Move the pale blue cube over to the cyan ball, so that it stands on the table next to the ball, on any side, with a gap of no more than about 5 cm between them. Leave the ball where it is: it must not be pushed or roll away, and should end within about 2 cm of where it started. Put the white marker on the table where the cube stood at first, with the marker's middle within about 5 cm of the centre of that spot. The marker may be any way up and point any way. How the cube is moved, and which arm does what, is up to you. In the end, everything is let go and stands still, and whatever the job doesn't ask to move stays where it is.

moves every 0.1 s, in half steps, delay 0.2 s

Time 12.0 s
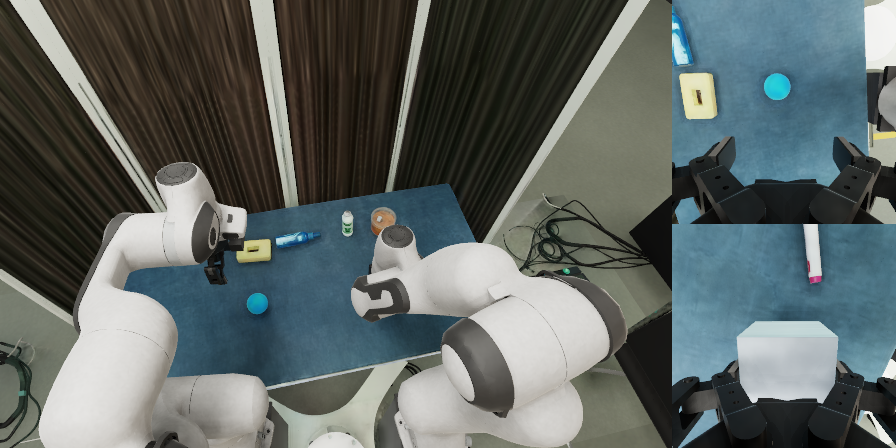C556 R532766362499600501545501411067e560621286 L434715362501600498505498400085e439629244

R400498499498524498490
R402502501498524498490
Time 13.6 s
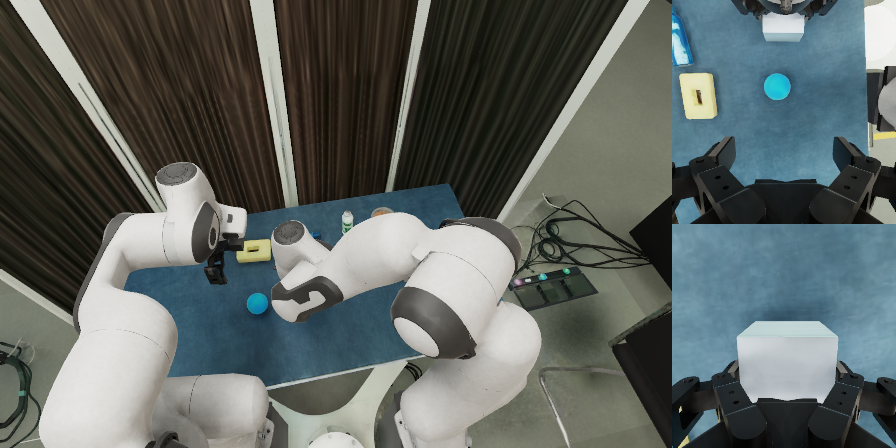C556 R472765363498600499504499400067e542626308 L434715362501600498505498400085e439629244

R475536511503508494490
R484536511505506495490
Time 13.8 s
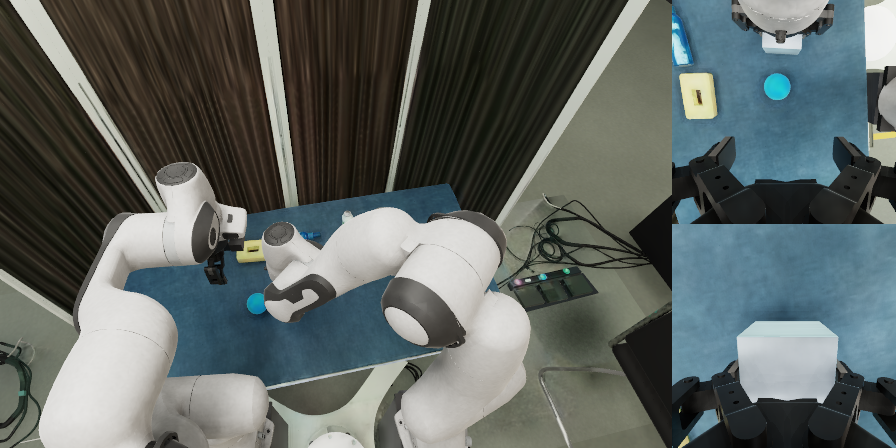C556 R467767363498600498500498400067e540628313 L434715362501600498505498400085e439629244

R487532512507506497490
R487524512507504497490
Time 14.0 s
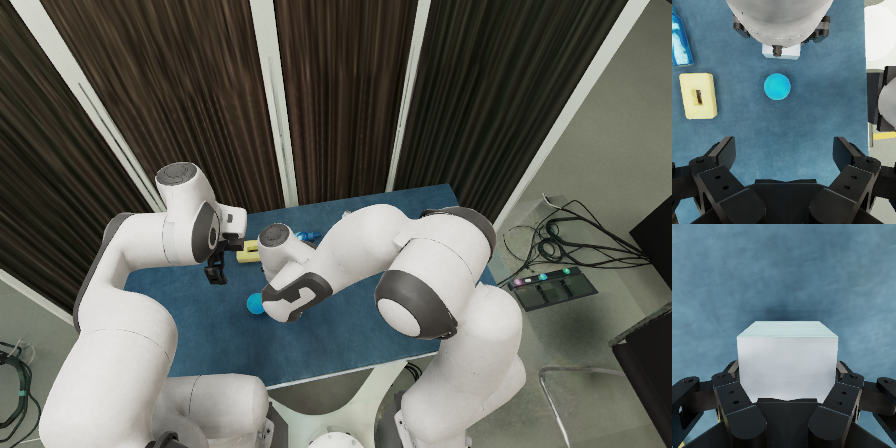C556 R466770363499600497499497400067e538629316 L434715362501600498505498400085e439629244

R491518513507502497490
R493512513507502497490
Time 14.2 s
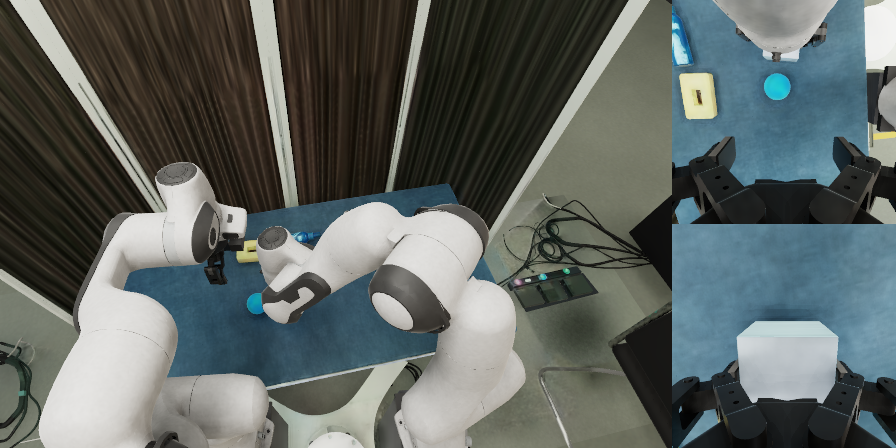C556 R465773363500600497498497400067e536631318 L434715362501600498505498400085e439629244

R495508513508502500490
R498510512508502500490
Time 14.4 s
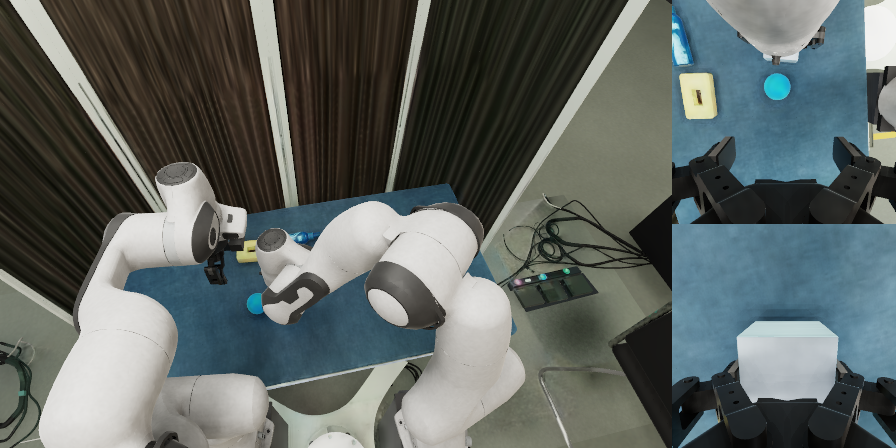C556 R464775363500600497497497400067e535632320 L434715362501600498505498400085e439629244

R498510512508502500490
R500510510506502499490
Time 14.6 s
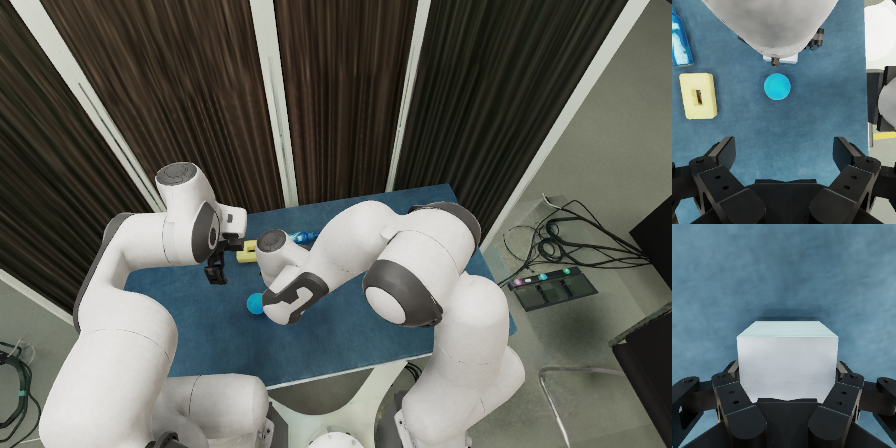C556 R464776363500600497497497400067e534633321 L434715362501600498505498400085e439629244

R498506510506500499490
R498502510506500499490
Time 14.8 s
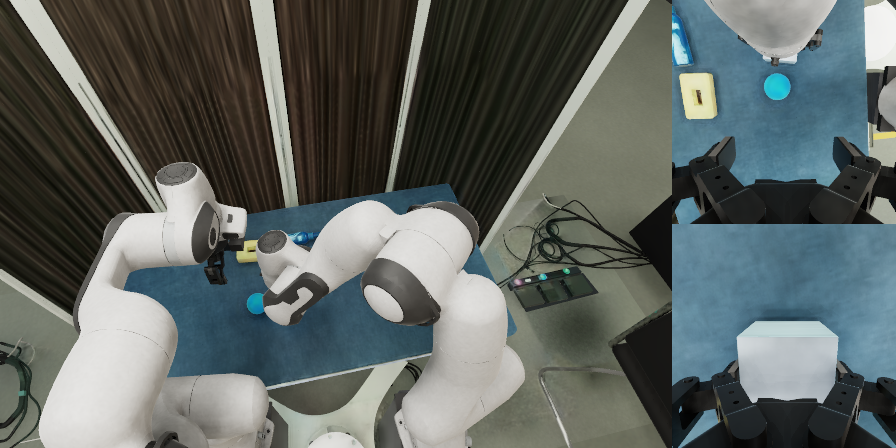C556 R464777363500600497497497400067e534633321 L434715362501600498505498400085e439629244

R498502510506500499490
R498502510506500499490
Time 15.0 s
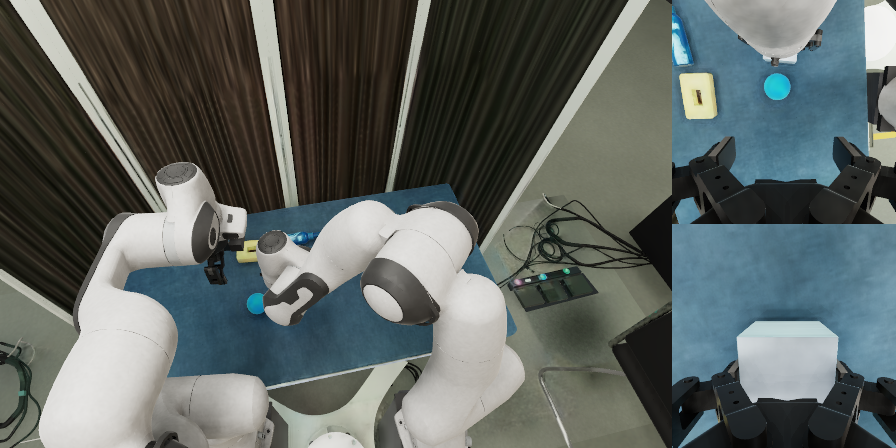C556 R464778363500600497497497400067e534633321 L434715362501600498505498400085e439629244

R498502510506500499490
R498502510506500499490
R498502508506500499490
R501502506
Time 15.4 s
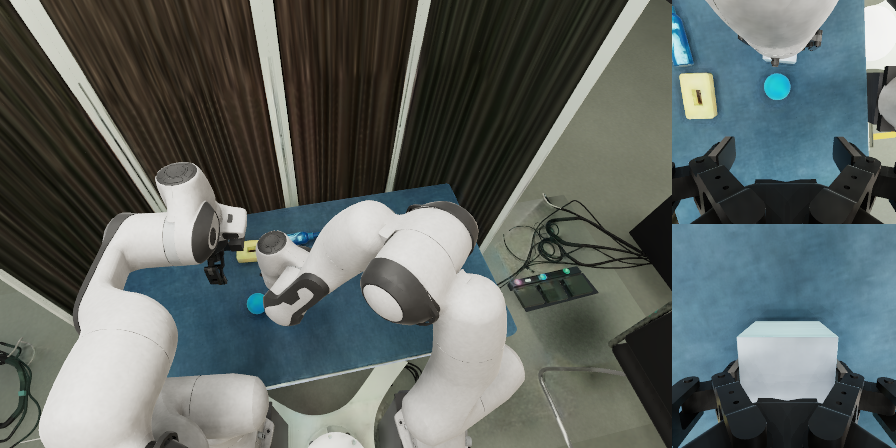C556 R464778363500600498497498400067e534633321 L434715362501600498505498400085e439629244

R501502506
R501500504
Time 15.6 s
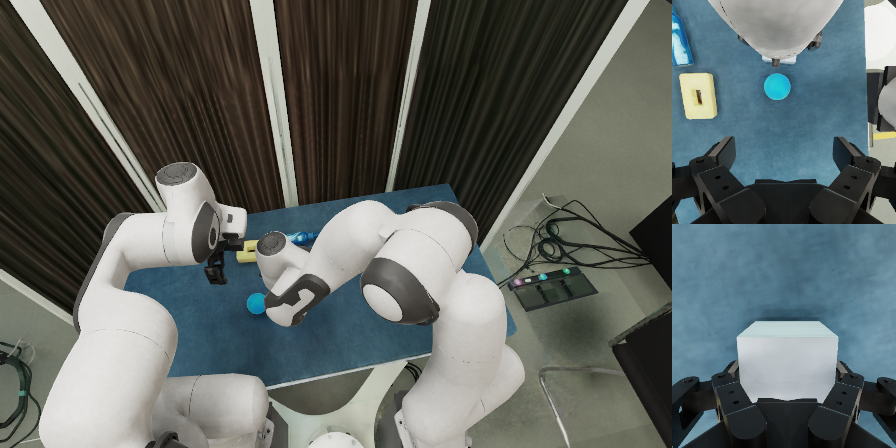C556 R464778363500600499497499400067e534633322 L434715362501600498505498400085e439629244

hold
hold
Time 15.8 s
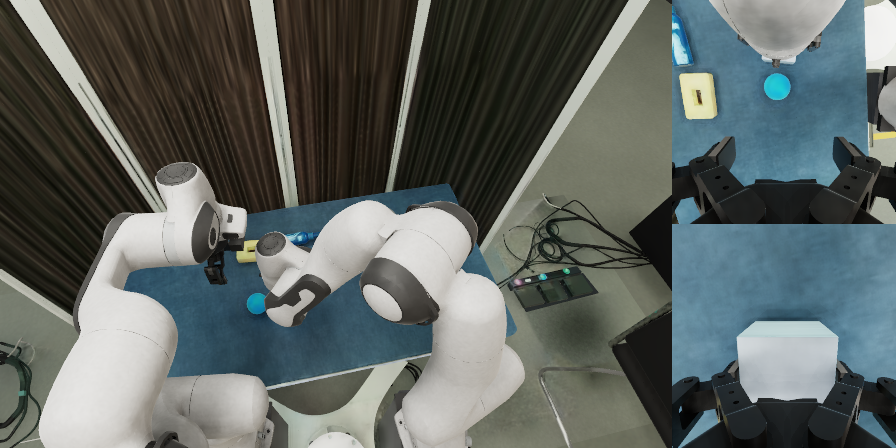C556 R464778364500600499497499400067e534633322 L434715362501600498505498400085e439629244

R502500500500500500518
R502500500500500500518
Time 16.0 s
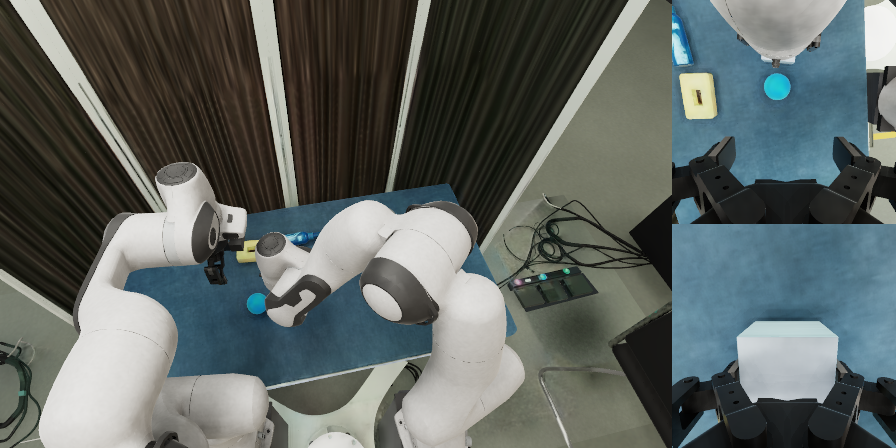C556 R464778364500600500497500400067e534633322 L434715362501600498505498400085e439629244

R502500500500500500518
R500498500500500500513
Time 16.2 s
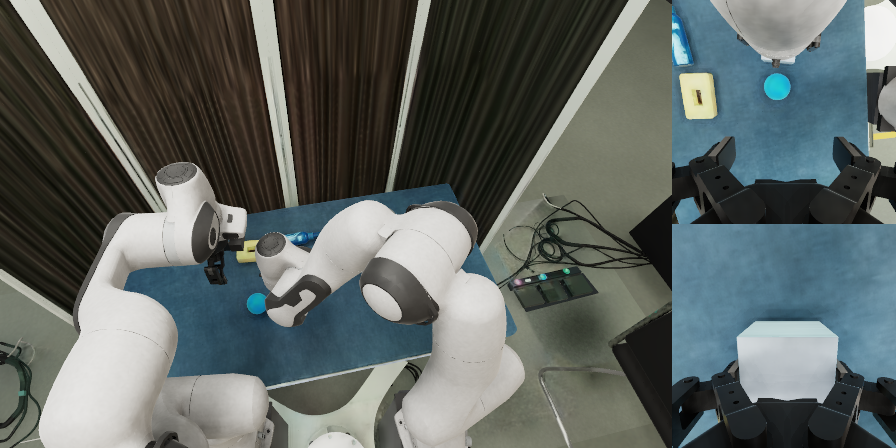C556 R464778364500600500497500400067e534633322 L434715362501600498505498400085e439629244

R502484498
R503470494
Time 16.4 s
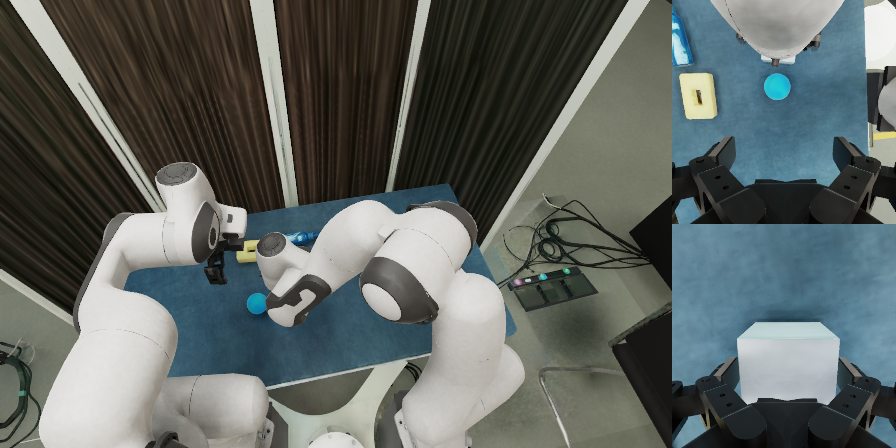C556 R464778364500600500497500400084e533634322 L434715362501600498505498400085e439629244

R505448495
R505426495
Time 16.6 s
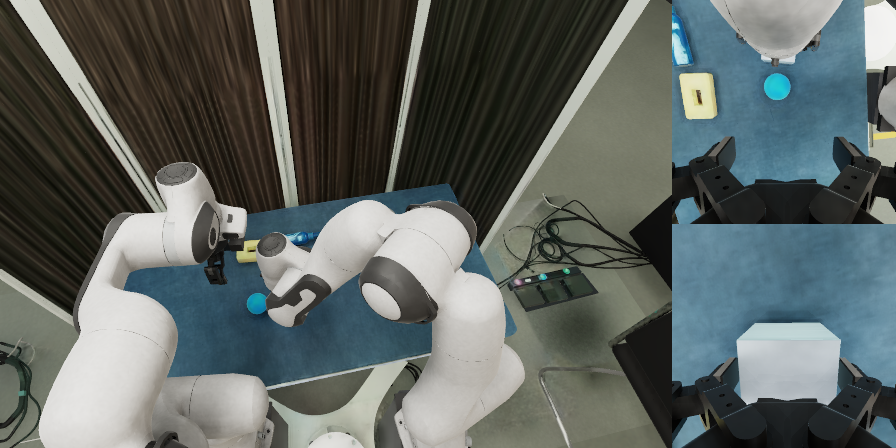C556 R464778364500600500497500400085e533634322 L434715362501600498505498400085e439629244

R524408494
R542396492
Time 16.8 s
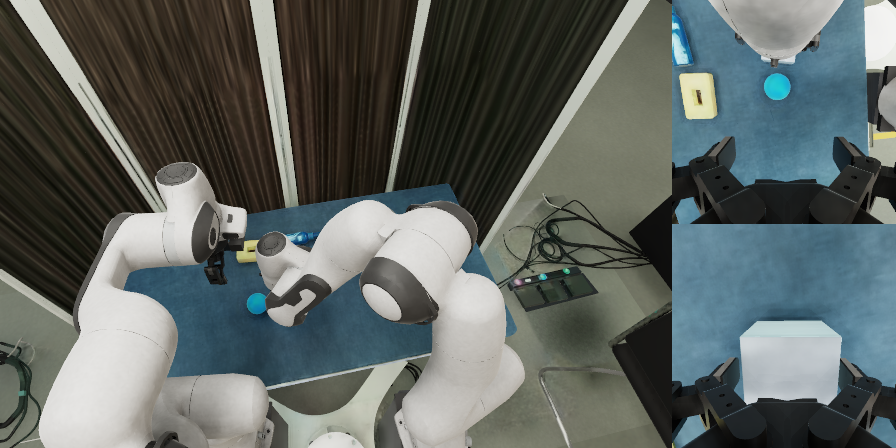C556 R464777365500600501497500400085e534633321 L434715362501600498505498400085e439629244

R575414494498494498500
R600440491498488498500
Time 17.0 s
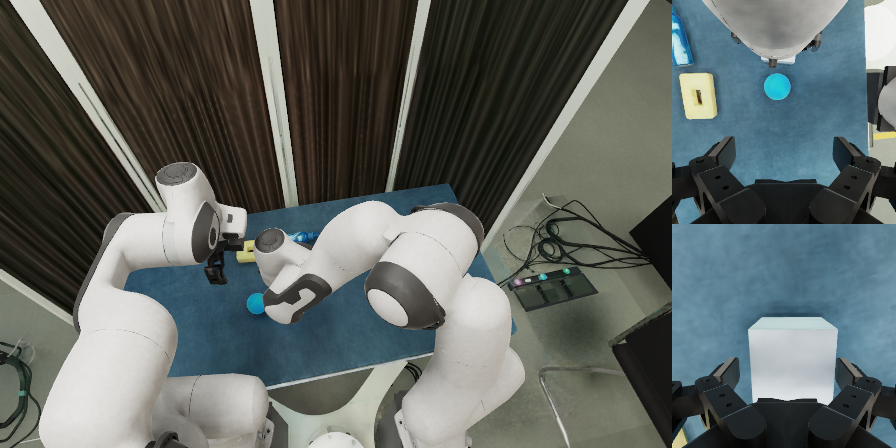C556 R463772366500600501496501400085e536631318 L434715362501600498505498400085e439629244

R617464486498486500500
R622484481496484499500
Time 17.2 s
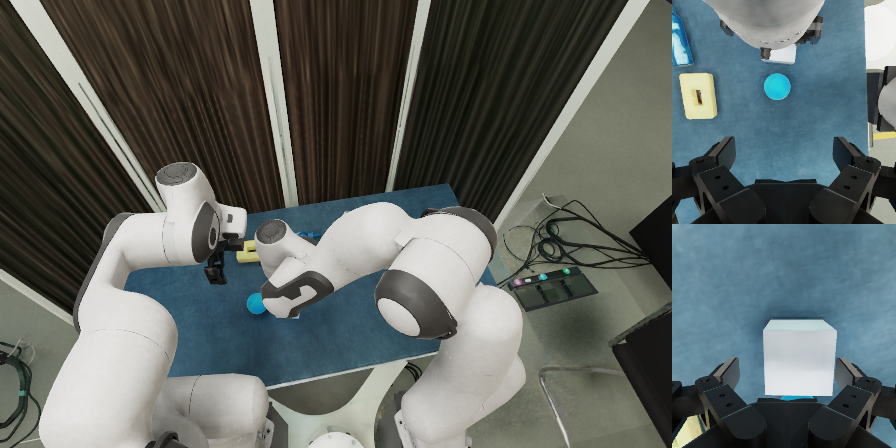C556 R467766367500600501498501400085e539628314 L434715362501600498505498400085e439629244

R622490483496484499500
R617494486498482502500
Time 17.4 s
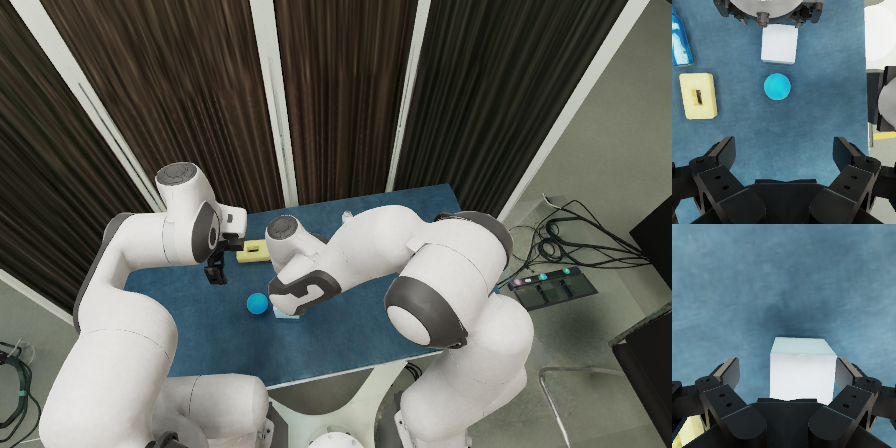C556 R474764368501600501501501400085e542626311 L434715362501600498505498400085e439629244

R614494488500482502500
R614494490502482502500
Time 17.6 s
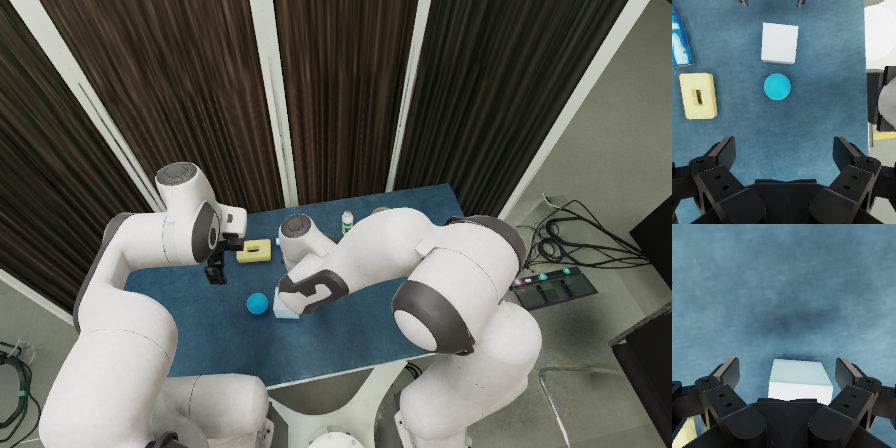C556 R482765368501600500506500400085e545625308 L434715362501600498505498400085e439629244

R612494489502482502500
R612494489501482504500
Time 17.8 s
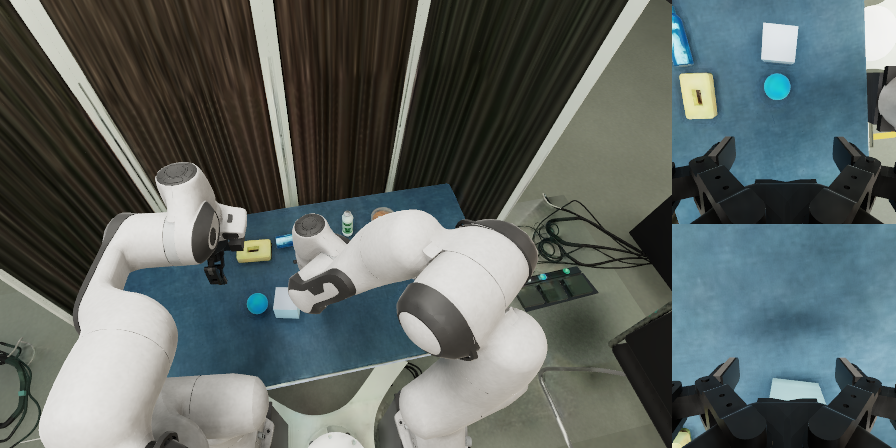C556 R490765369502600500511499401085e547624306 L434715362501600498505498400085e439629244

R610494489501482504500
R610494489501484504500
